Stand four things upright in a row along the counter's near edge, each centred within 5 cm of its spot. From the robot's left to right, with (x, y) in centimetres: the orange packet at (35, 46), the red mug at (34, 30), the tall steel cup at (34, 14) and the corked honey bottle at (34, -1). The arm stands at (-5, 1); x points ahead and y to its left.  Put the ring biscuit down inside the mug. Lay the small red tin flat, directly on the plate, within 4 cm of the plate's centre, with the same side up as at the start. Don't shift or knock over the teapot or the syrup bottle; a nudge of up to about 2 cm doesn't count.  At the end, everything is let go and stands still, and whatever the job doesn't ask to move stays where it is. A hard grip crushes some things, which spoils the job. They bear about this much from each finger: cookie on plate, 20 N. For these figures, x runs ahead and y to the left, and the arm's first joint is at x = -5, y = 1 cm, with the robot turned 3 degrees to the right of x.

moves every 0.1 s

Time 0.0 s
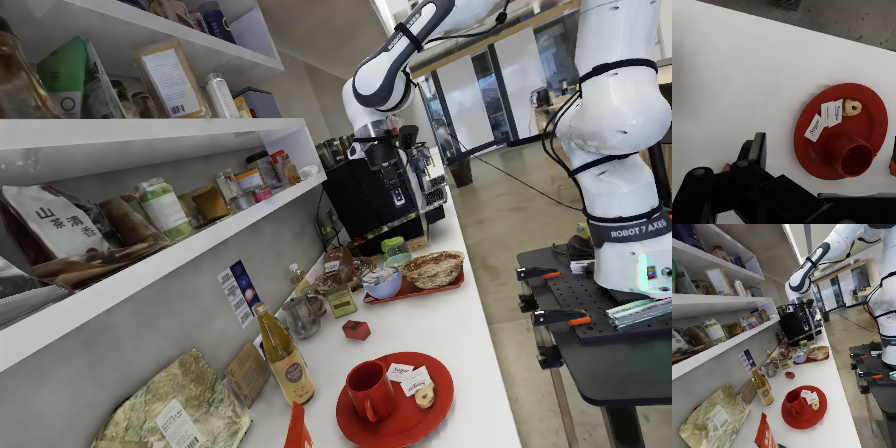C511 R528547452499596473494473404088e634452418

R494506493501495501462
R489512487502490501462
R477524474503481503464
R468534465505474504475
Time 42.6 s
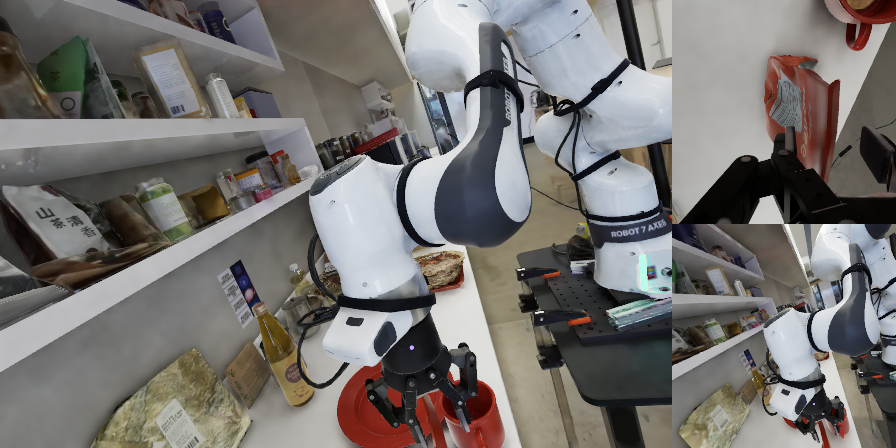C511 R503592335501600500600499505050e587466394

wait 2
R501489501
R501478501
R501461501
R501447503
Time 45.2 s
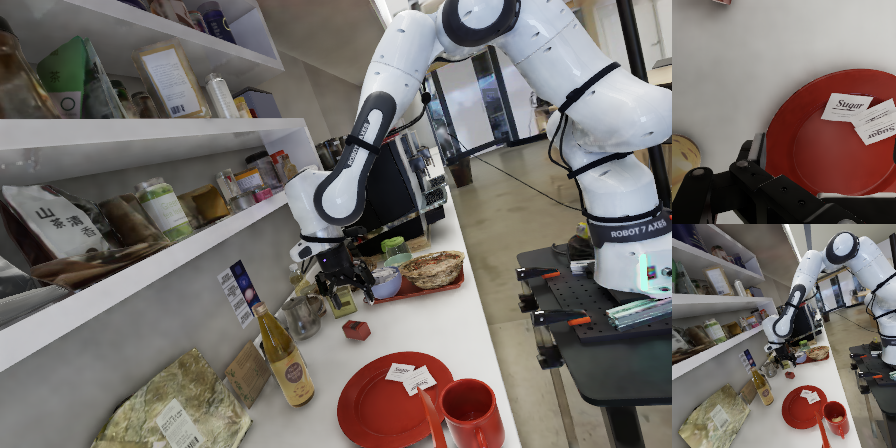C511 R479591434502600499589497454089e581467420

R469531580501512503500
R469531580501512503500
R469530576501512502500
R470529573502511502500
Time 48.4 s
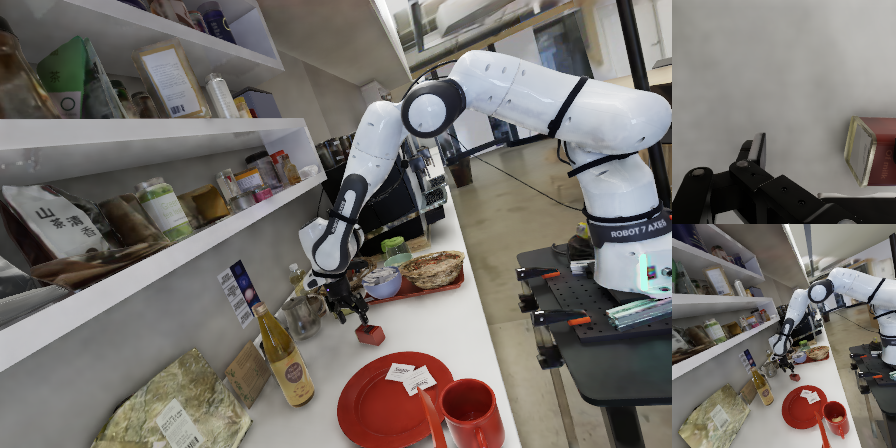C511 R468624475503600501576498435089e559495435

R498514500499499503500
R499514500499499503500
R499514500499499503500
R499514500499499503500
R499514500499499503500
R499514500499499503500
R499514500500499503500
R499514499500498503500
R499514499500498503500
R499514499500498503500
R499514499500498503500
R499514499500498503500
R499514499500498503500
R499513499500498503500
R499505499500498503500
R499496499500498503500
R500483499500498503500
R500471498499498503500
R505465492
R511463486
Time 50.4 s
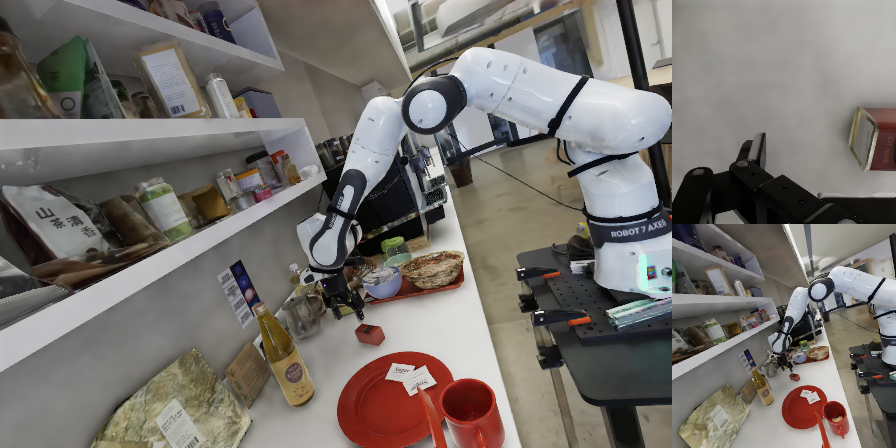C511 R466620475500600501576501435089e560493434

R522470474
R531476464
R535483461
R534486462
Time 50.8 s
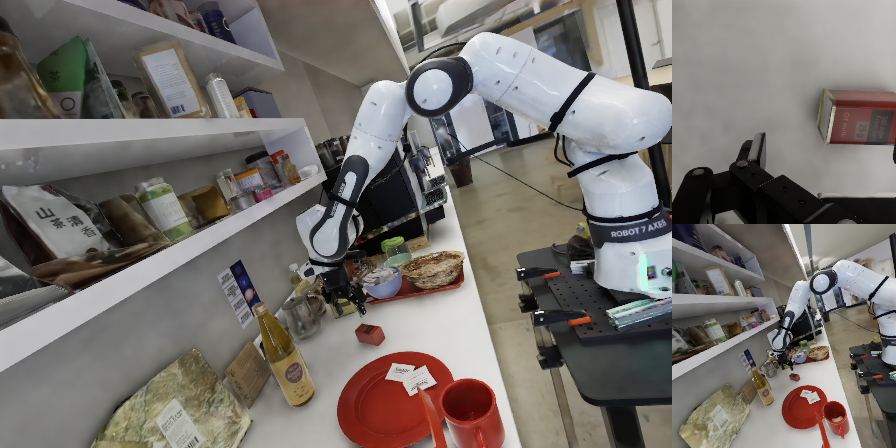C511 R470614468501600499576499435089e564486431

R527489473
R520491484
R515492492
R511494496
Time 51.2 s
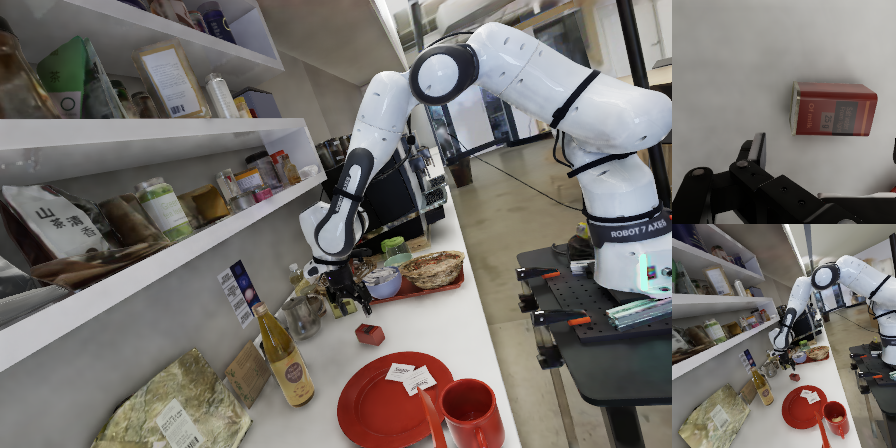C511 R474613463502600499576498435089e566482429

R509495497
R509495497
R509496496
R509497496
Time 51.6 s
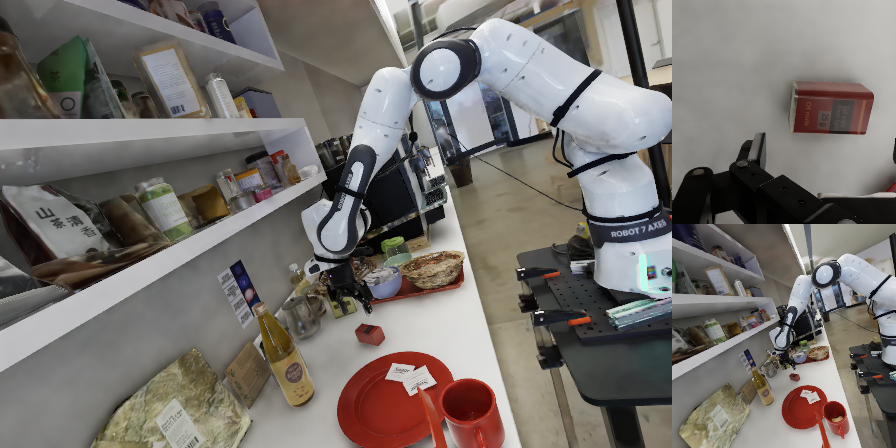C511 R475612463500600499577500436089e568480429

R507499498
R504501500
R502502501
R499503502
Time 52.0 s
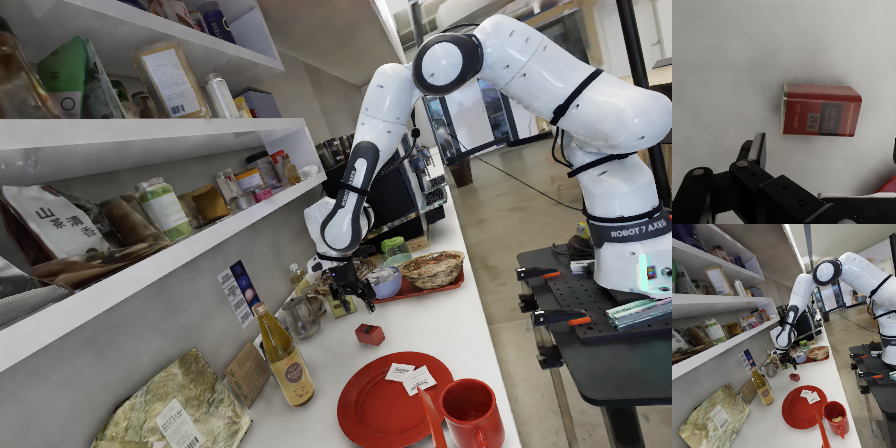C511 R477611462500600499577500436089e569479429

R498502501
R497501501
R497501501
R497501501
R497501501
R497501501
R497501501
R497501501
R496510501501502500500
R495519502501503499500
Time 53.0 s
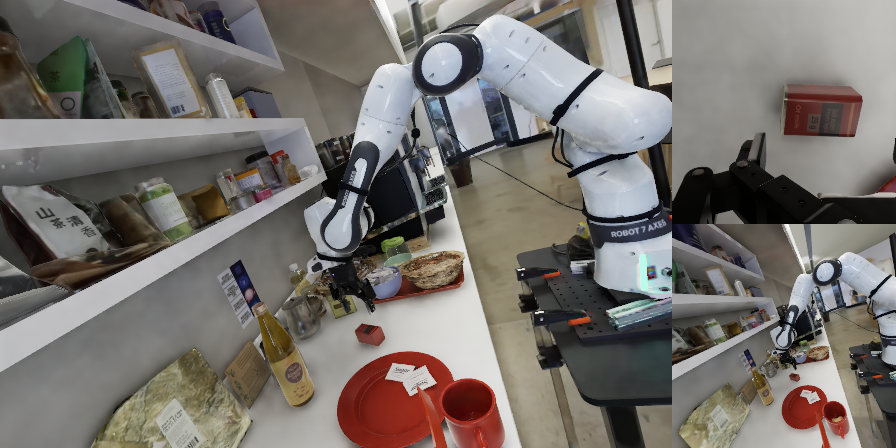C511 R477612462500600500576500435089e569479429

R496528502
R496533501
R497533500
R498530500
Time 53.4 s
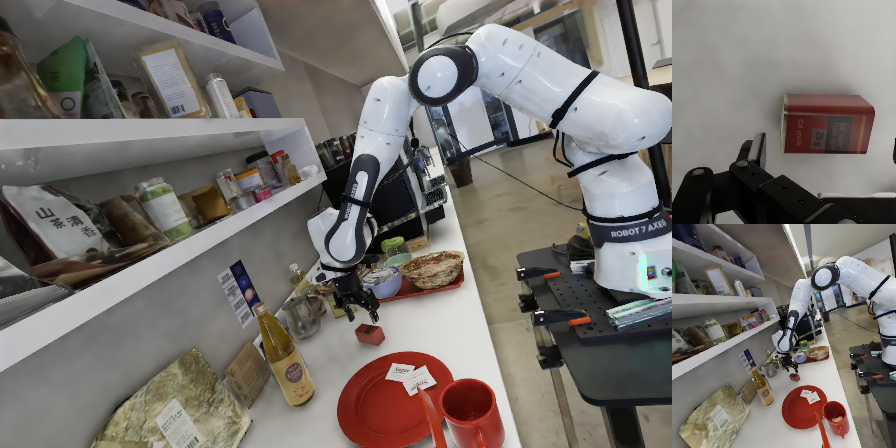C511 R477620463501600500575500434089e565483430

R498525500
R499522500
R500518499
R501515499
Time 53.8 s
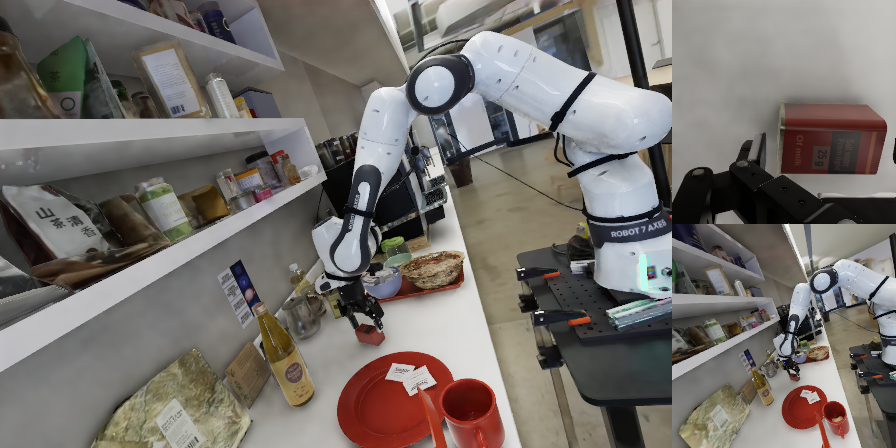C511 R478626462501600501575500434089e563487430

R500510499
R499506500
R499503500
R499502500
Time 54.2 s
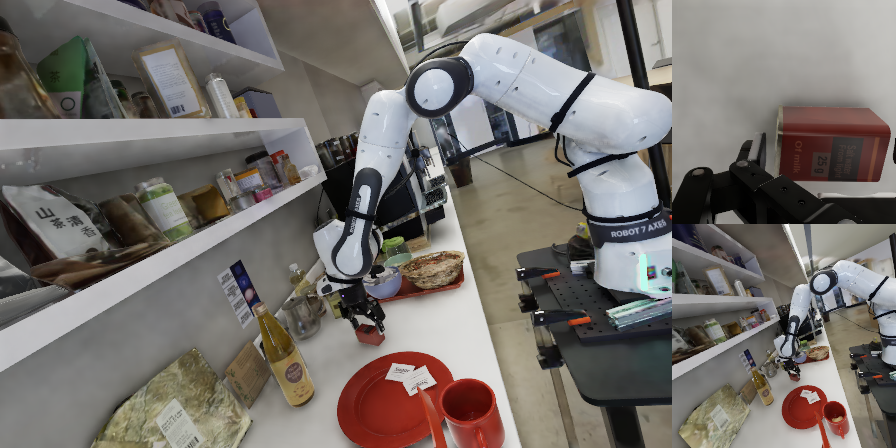C511 R478628462501600501575500434089e562487431

R499502500
R499502500
R499502500
R499502500
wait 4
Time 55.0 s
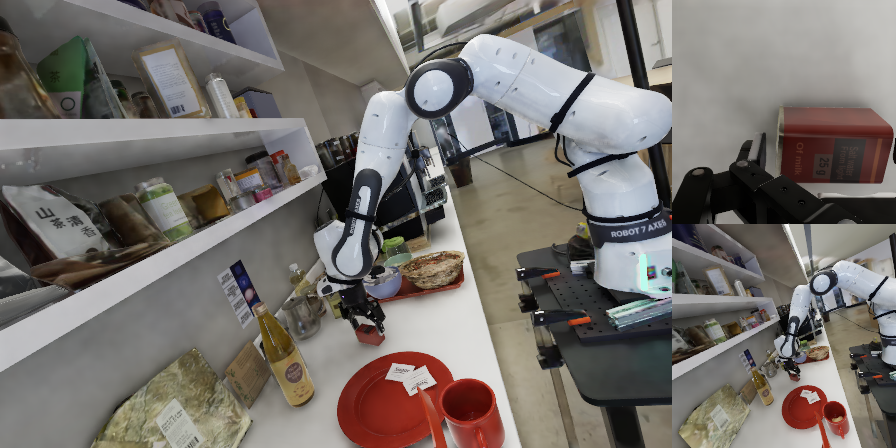C511 R478628462501600501575500434089e562488431

hold
hold
hold
hold
R501500500500499500460
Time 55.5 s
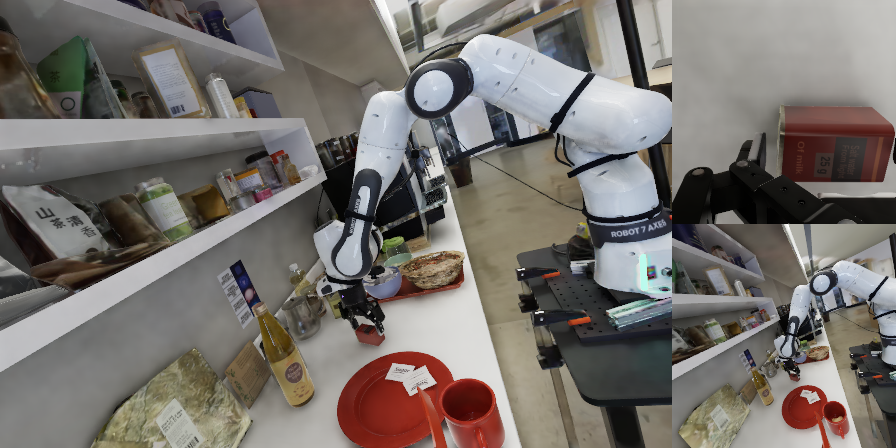C511 R477628462500600500575500434087e562488431

R501500500500499500460
R501500500500499500460
R501500500500499500460
R501500500499499500460
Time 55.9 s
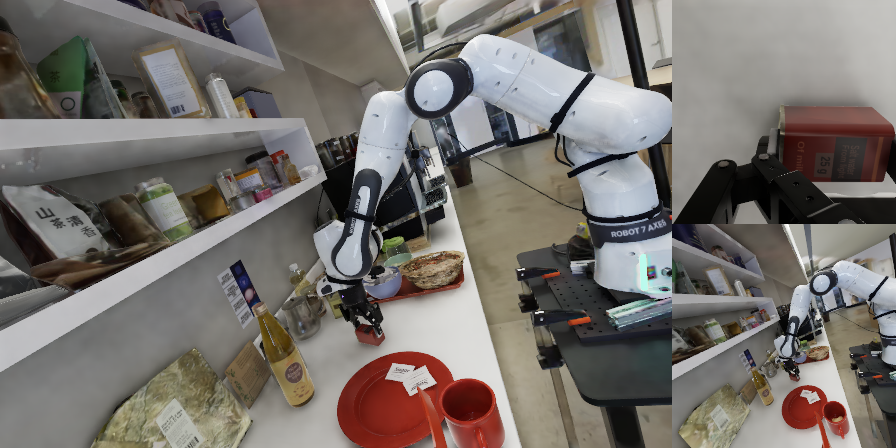C511 R477628462500600500575500434070e562488431

R501500500500499500460
R501500500500500500460
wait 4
R501488500
R501476500
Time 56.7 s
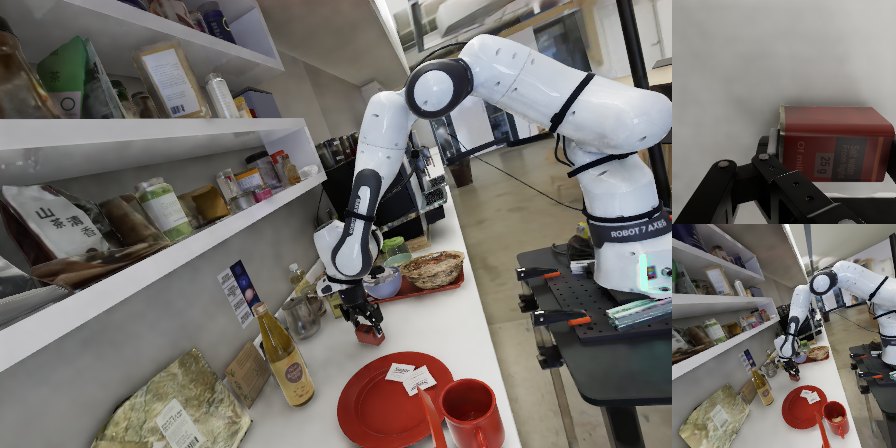C511 R477628462500600500575500434070e562487431

R501462496
R502450493
R505452480499501499490
R509459467499502498490
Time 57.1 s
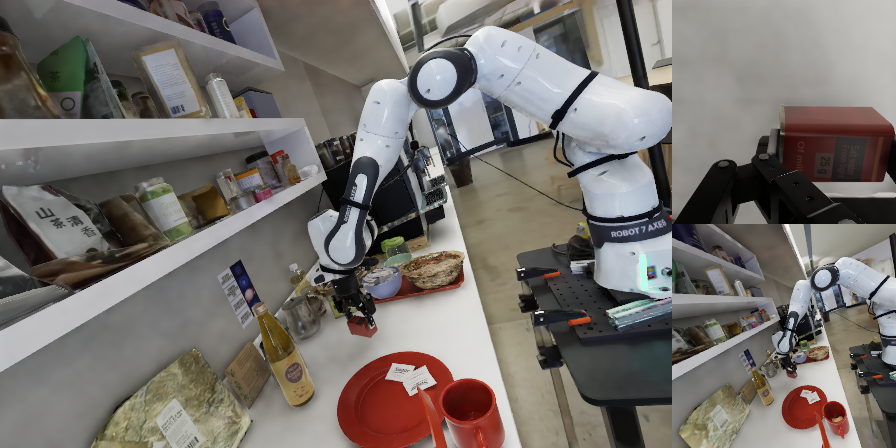C511 R474618461498600500575502434070e565483429

R511472446500504497490
R513482430500506497490
R513488419500508497490
R513489416501508498490
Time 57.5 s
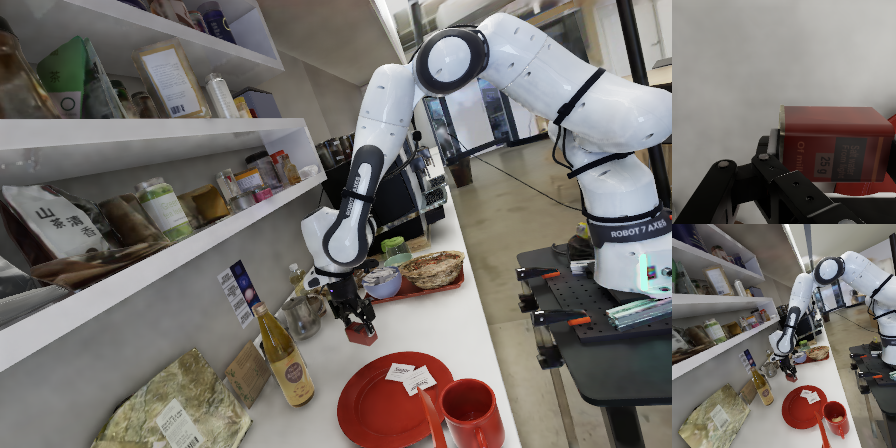C511 R475615442499600499573500432070e568479422

R512488417501509498490
R511488420502509499490
R510487423502509500490
R510488425502509500490
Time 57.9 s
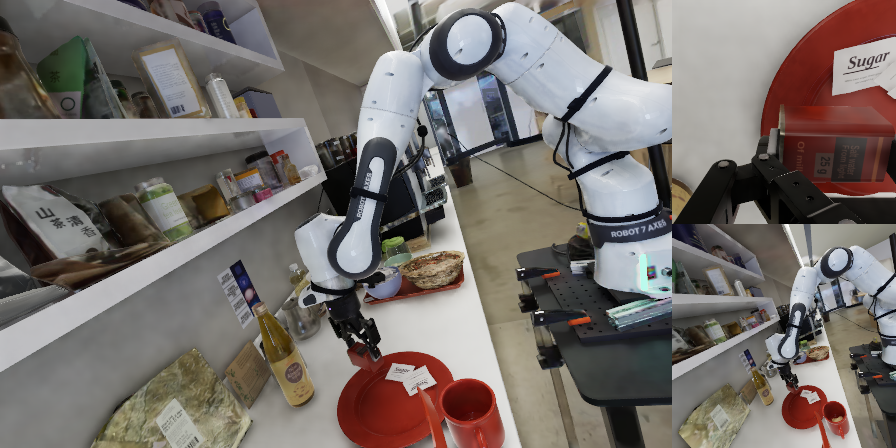C511 R476614416500600498568498427070e569477412

R509490436502508500490
R509493447503507500490
R509503465503506500490
R508512479503505500490
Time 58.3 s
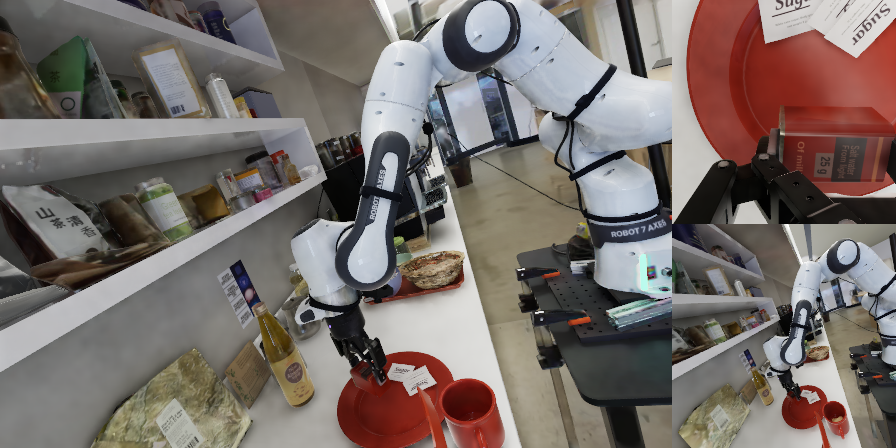C511 R477614398501600498565498424070e569477406

R507521493503504501490
R505528500503503501490
R505528502503502500490
R505524502502502500490
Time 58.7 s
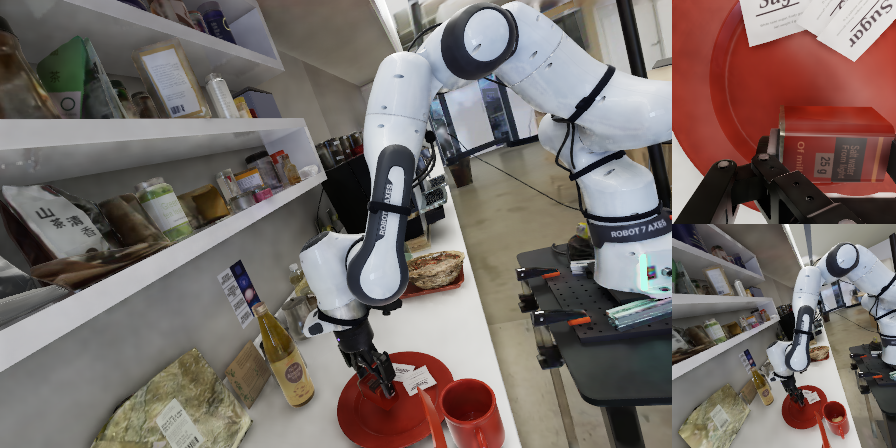C511 R479622397501600498564498423070e567480405

R504518501
R503513500
R502506499
R501502499
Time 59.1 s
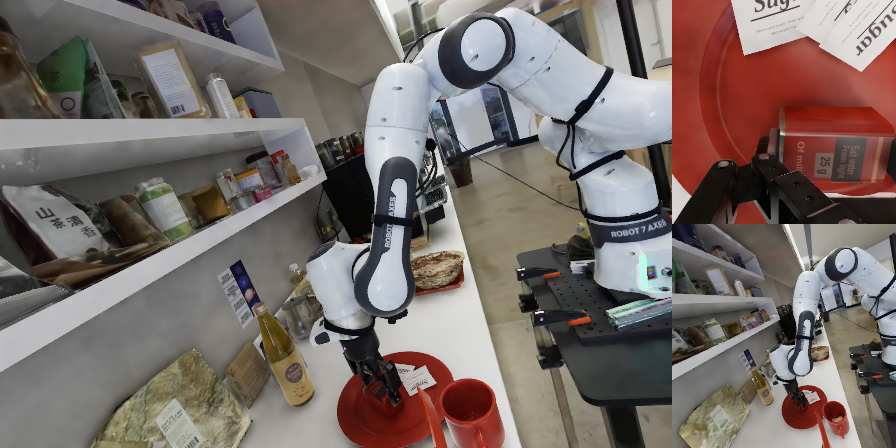C511 R480627398501600499564499423070e565482404

hold
R501498500
R501498500
R501498500
R501498500501502500519
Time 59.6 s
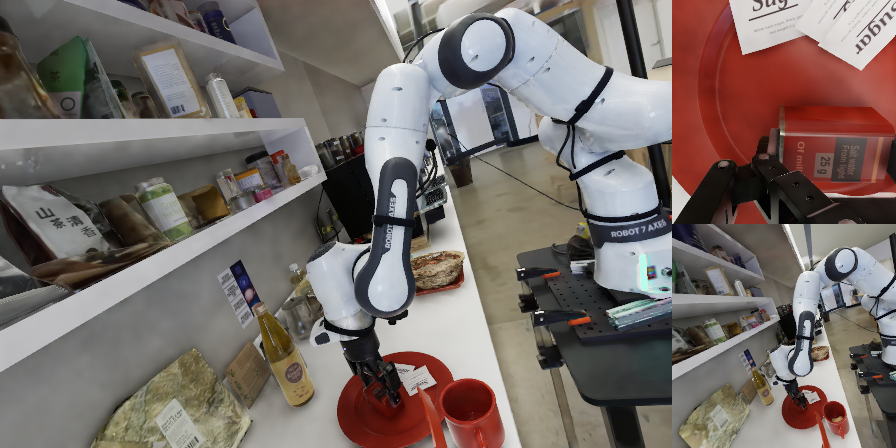C511 R479627397500600499563499422070e565482404

R501498500501501500519
R501498501501500500519
R501498501501500500512
R501498501
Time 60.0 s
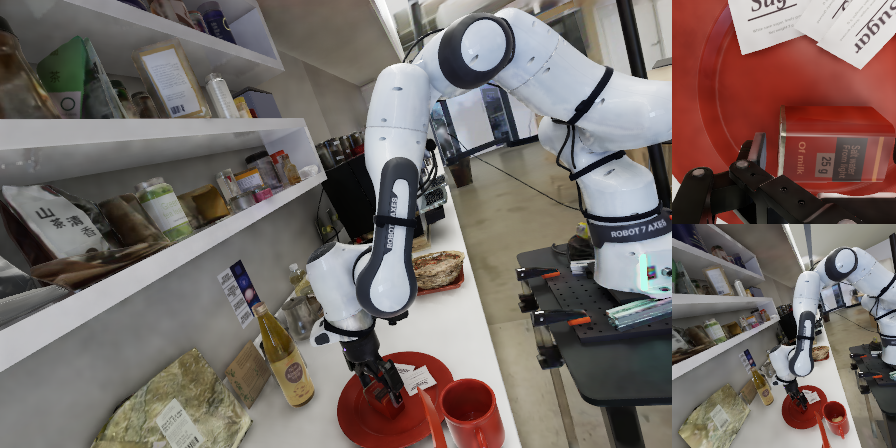C511 R479627397500600500562500422089e565482404

R502498500
R502498500
R502498500
R502498500
R502498500
R502499500
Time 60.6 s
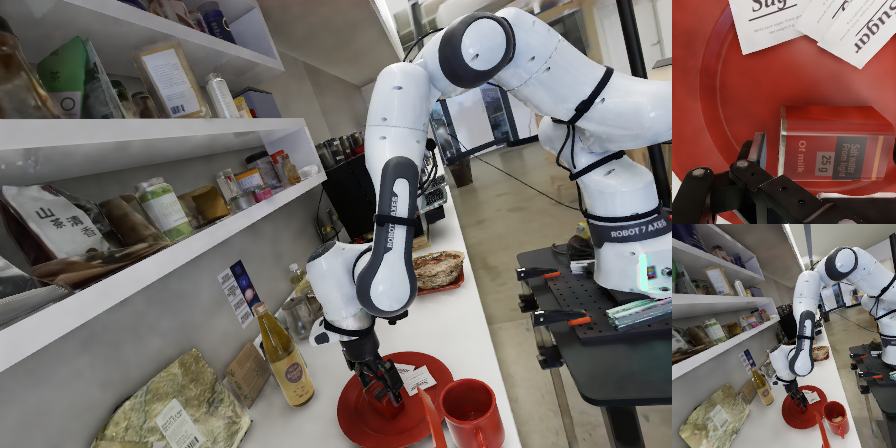C511 R479626397500600500562500422089e565482404

hold
hold
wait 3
R500489500
R500478500
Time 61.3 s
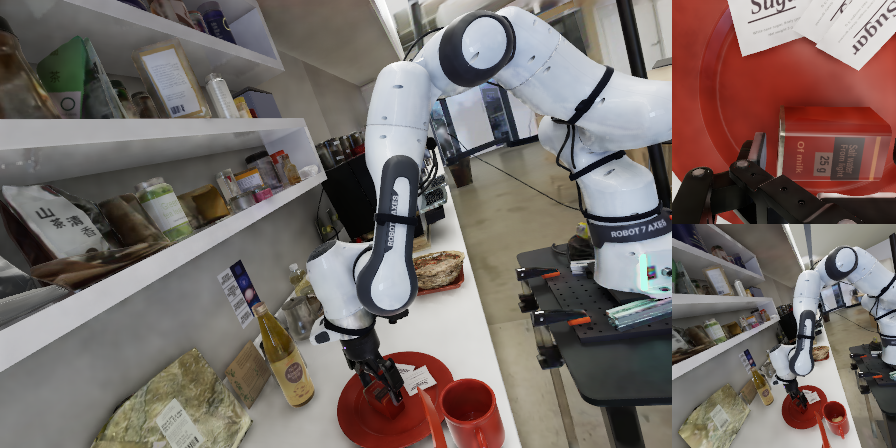C511 R479625397500600500562500422089e566481404

R500460501
R503446503500501500500
R505438514501504502500
R507436524501507504500
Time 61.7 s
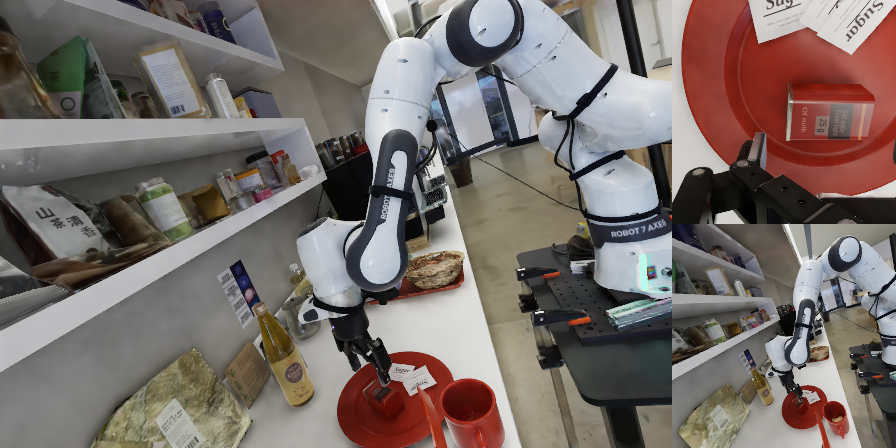C511 R477612399496600500561502421089e573474406

R510436539502512506500
R511437550502515509500
R512436556503518511500
R511435558503519513500
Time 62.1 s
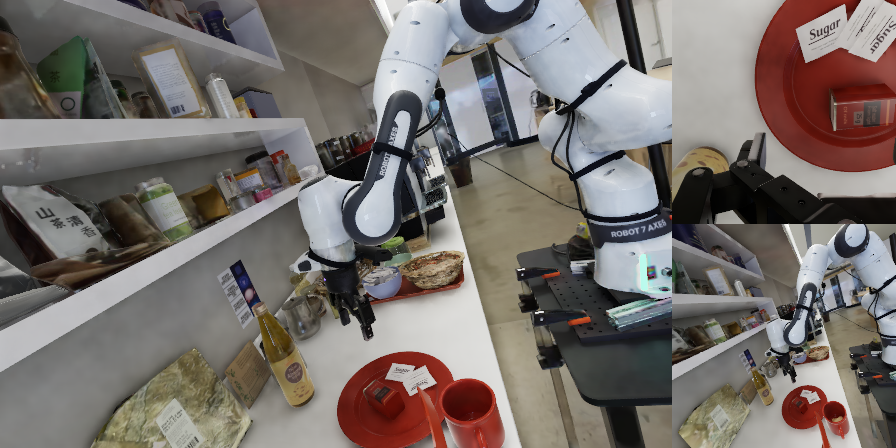C511 R478592414487599504548510413088e585464410

R509435557502520514500
R508435555502520515500
R507436555502519515500
R506436555502519516500
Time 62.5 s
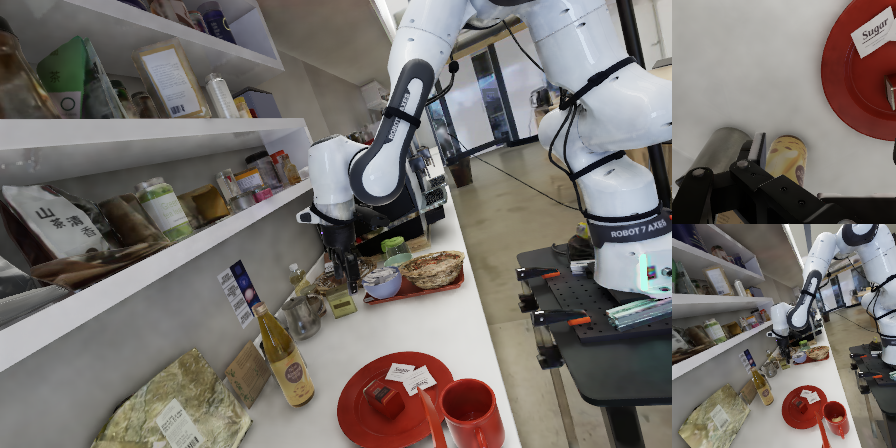C511 R479573432474596511527518405088e599457415

R505436556502519516500
R504436557502520516500
R502437559502520516500
R501437560502520516500
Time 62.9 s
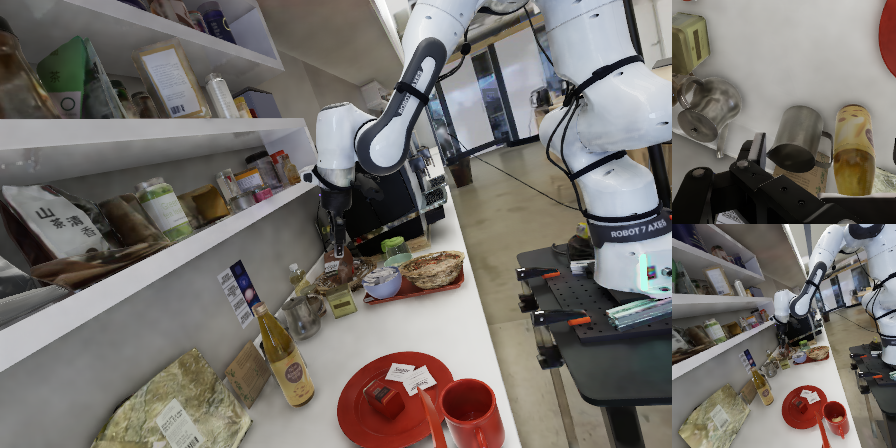C511 R480554450462590520504523403088e612454420

R499439562502519516500
R497440564502519515500
R494441567502519515500
R490440569503519515500
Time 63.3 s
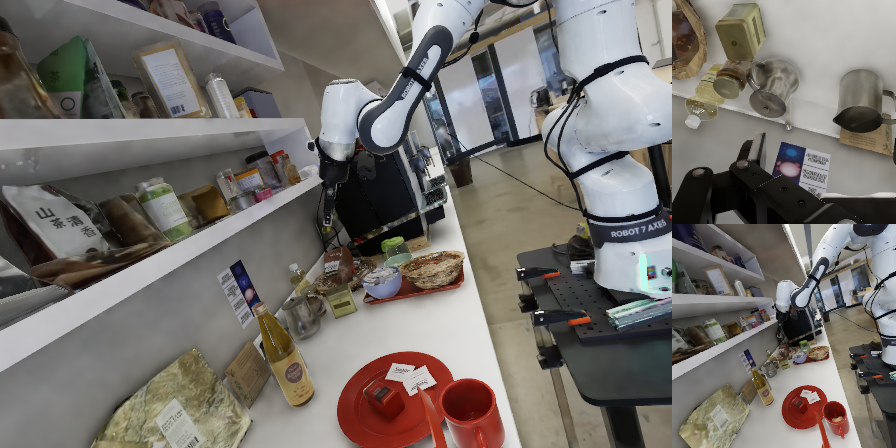C511 R481536469453583529481523405088e620453422

R486441571504519515500
R484442573504520515500
R482444575504520515500
R480446577504520515500
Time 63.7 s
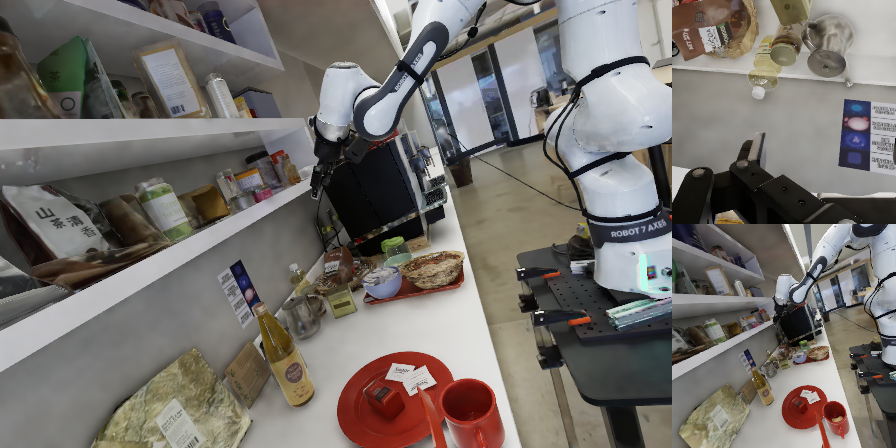C511 R480519489448575541458520411088e621453423

R477449580504520514500
R474451582505520514500
R471452583505520514500
R470452584506520514500
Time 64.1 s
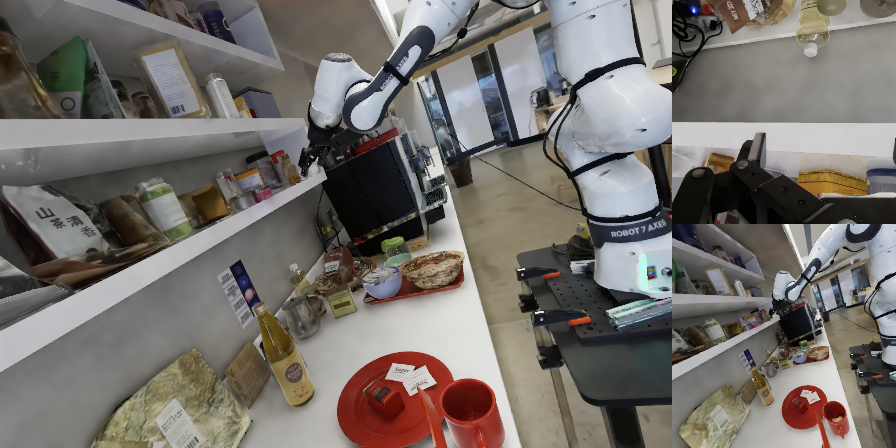C511 R478504510447566553439513422088e616454425

R469452584506520514500
R469451585506521514500
R469453581506519513500
R469455576506518512500
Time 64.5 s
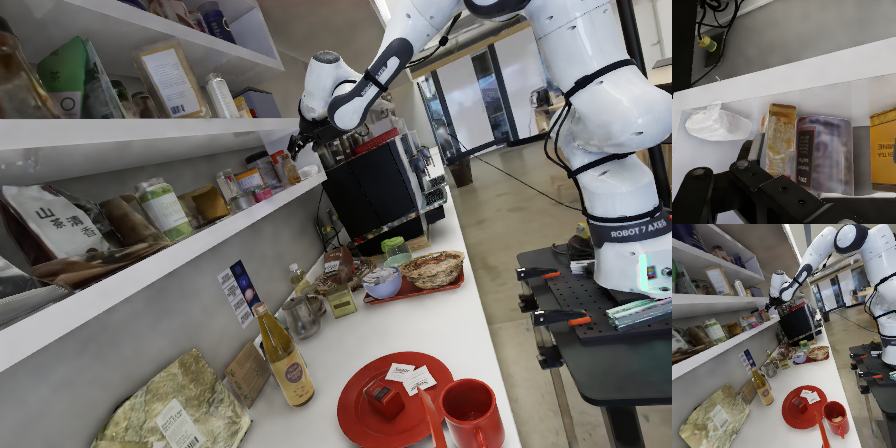C511 R474490532450557565423505436088e605456428

R471464563505515510500
R473471552504512508500
R476483535503508504500
R480491522502505501500
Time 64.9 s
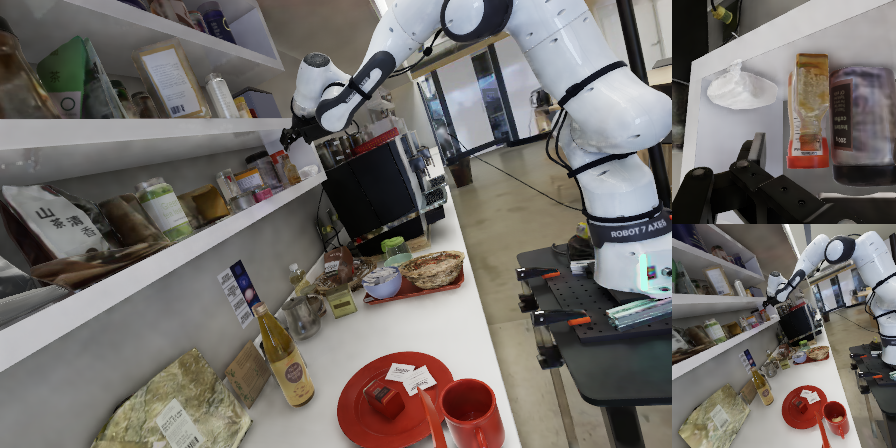C511 R471481545452550572416499445088e596460431

R483497513501503500500
R486499508
R488499507
R490500507
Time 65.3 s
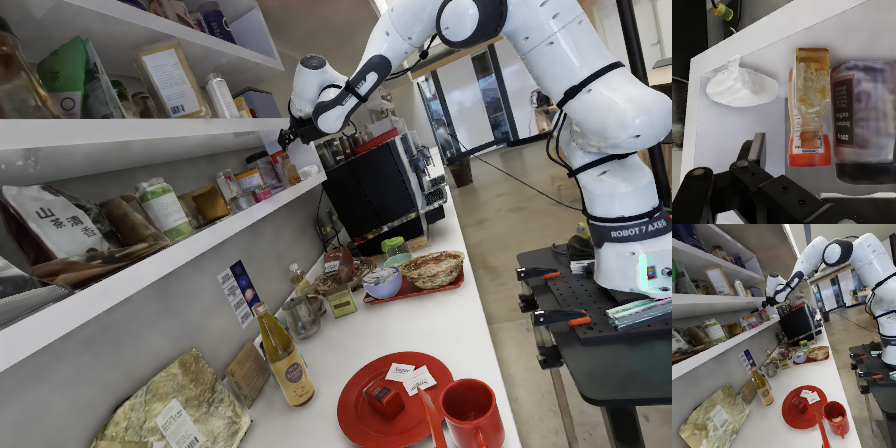C511 R469481546453550573415499447088e593462432

R490498506
R492496504
R495495503
R498495501
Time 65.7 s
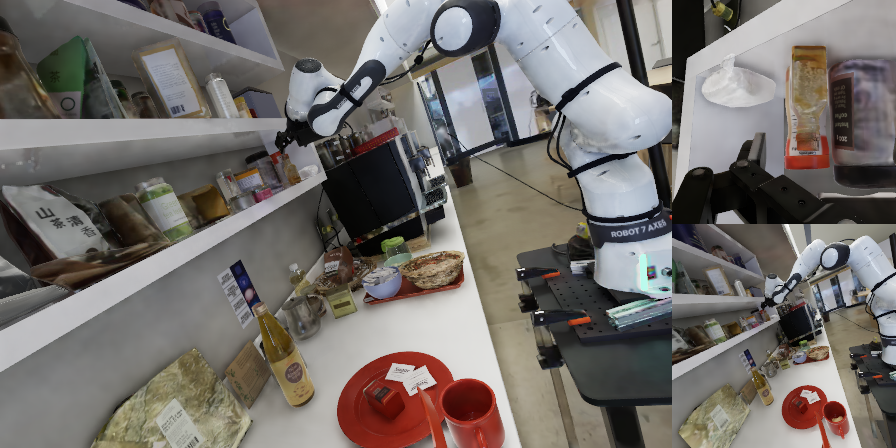C511 R466482547454550573415499447088e590464433

R501496500
R502498499
R503500499
R502501498
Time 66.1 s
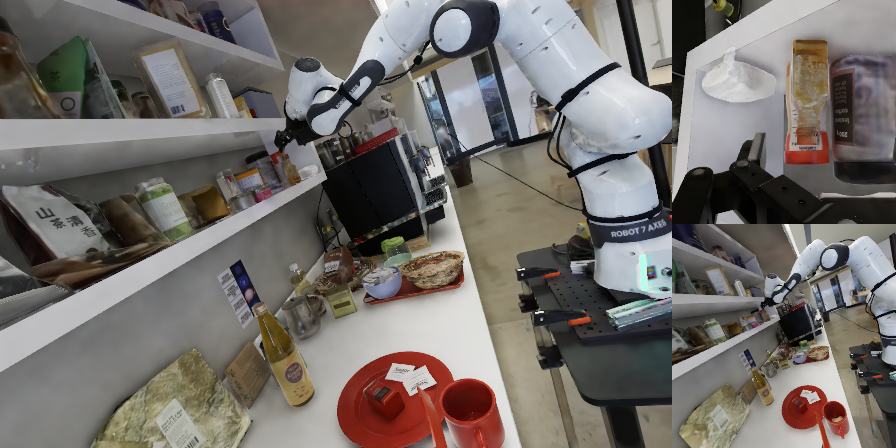C511 R466480548454549574415500447088e590464433

R502501498
R502501498
R502501498
R502501498
R502501498
R502501498
R497507506499500500490
R493513514499500500490
R485523527500500499492
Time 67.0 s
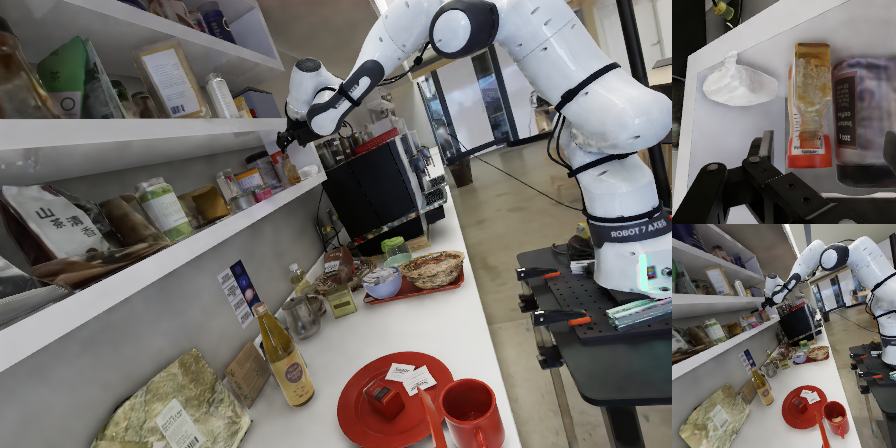C511 R467482549454551573415499447078e589465434

R476531538
R469530544
R464528546503499501500
R464522544504499502500
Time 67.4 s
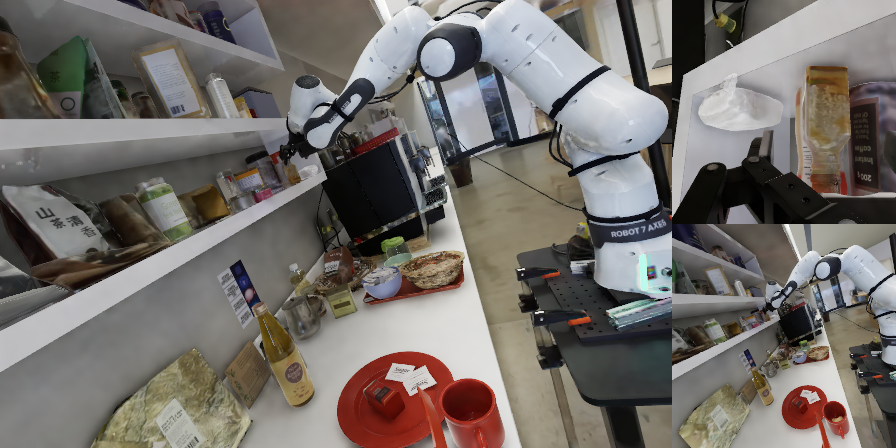C511 R463493559456554572415500448078e582471440

R465517541504499503500
R470510534504499503500
R474506527504499503500
R480501518503499502500
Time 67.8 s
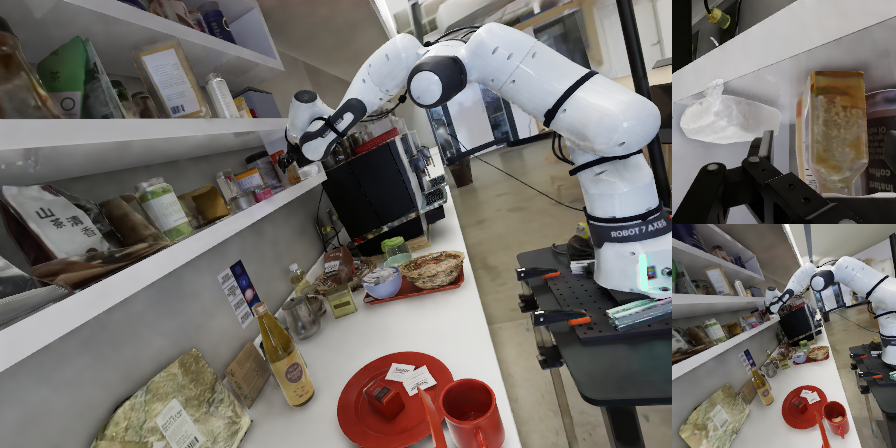C511 R457498567455552572415500447078e575480447

R485498511503500502500
R488496507
R491497505
R492498505
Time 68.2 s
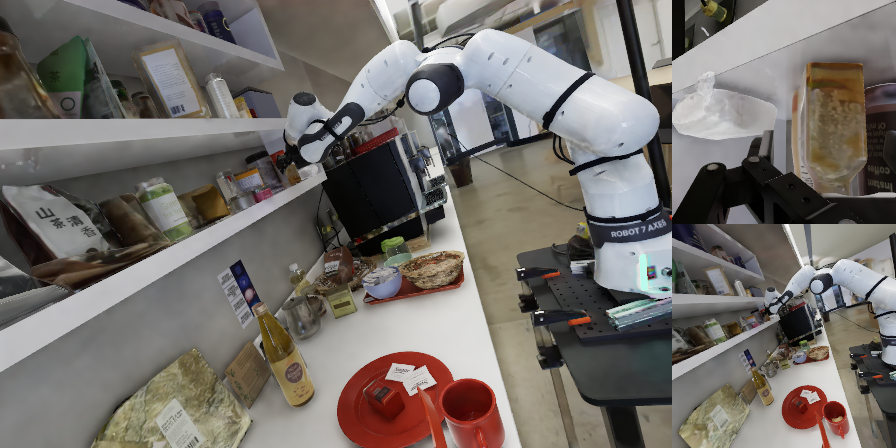C511 R455497568454551573415500447078e574483448

R494500505
R494500504
R495500503
R497499501
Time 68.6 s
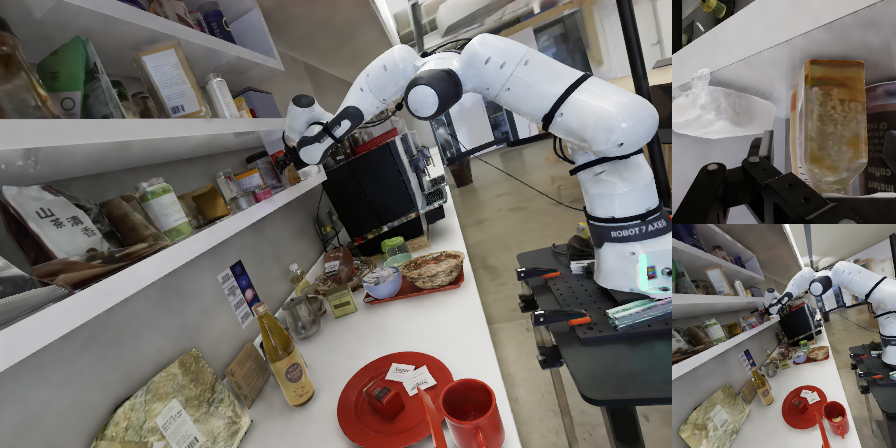C511 R454497569454550574415501447078e573485449

hold
hold
hold
hold
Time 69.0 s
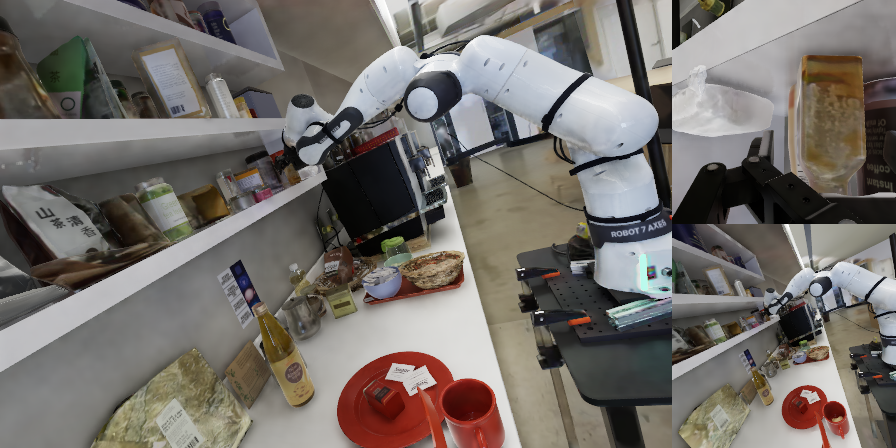C511 R453497569454550574415500447078e572485450

hold
hold
hold
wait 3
R501501499500499499460
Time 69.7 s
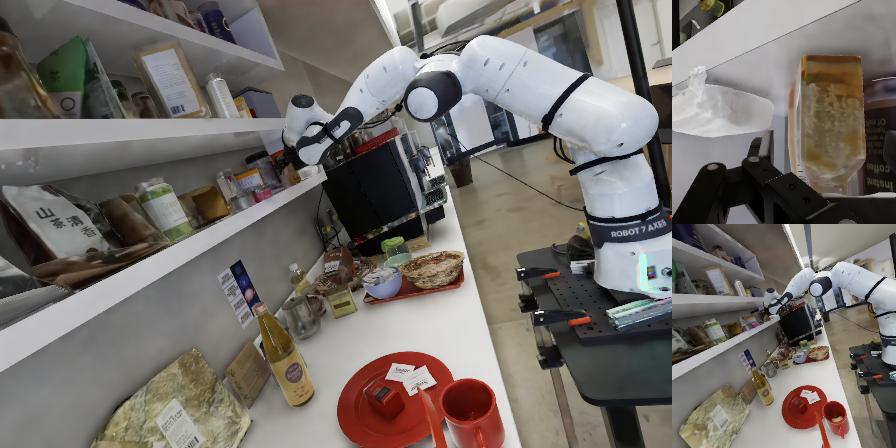C511 R453497569454550574415500447077e572485450

R501501499500499499460
R501501499500499499460
R502500500500500499460
R502500499500500499460
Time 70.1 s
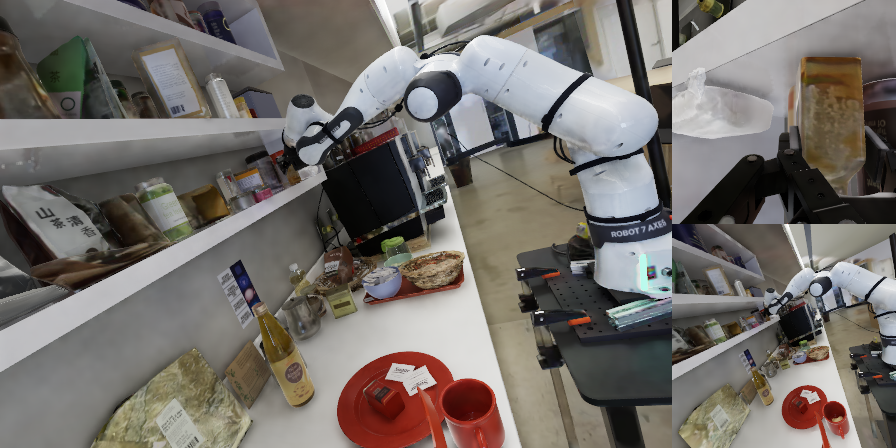C511 R453497569454550573415499447043e572485450

R502500499500500499460
R501500499500499499460
R501500499500499499460
R501500499500499499460
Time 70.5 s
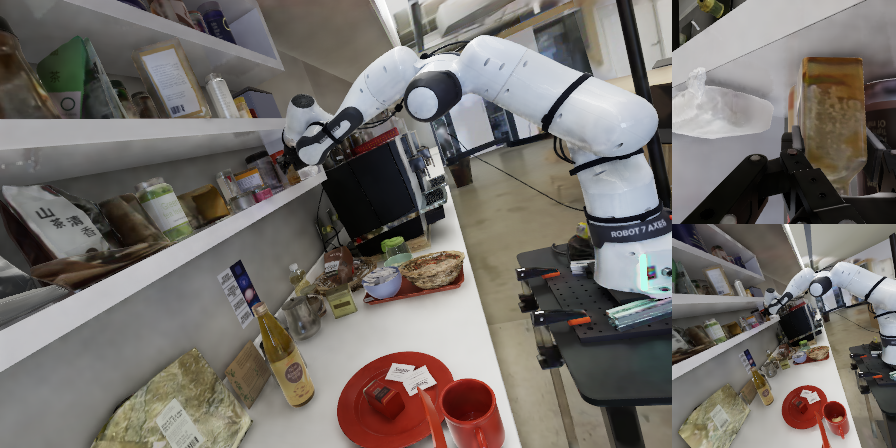C511 R453497569454550573415500447041e572485450

hold
hold
hold
hold
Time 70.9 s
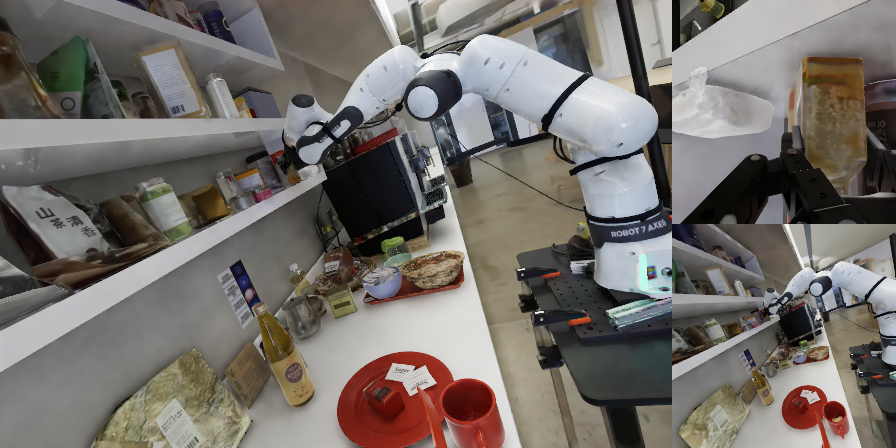C511 R453497569454550573415500447041e573485450

R502491499
R503482499
R511480494499501500490
R518479489499502500490
